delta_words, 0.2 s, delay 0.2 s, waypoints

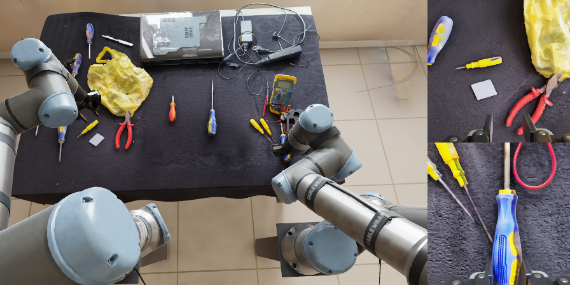R 258 934 298, 0 100 0, 100 0 5, 32. L -400 801 389, 0 100 0, 82 0 57, 36. Camera 953, 0 94 35, 100 0 0

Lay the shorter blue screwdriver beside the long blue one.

R right 1 up 1 near 28 tipaway 0 close 31 L right 0 tipaway 0 close 1
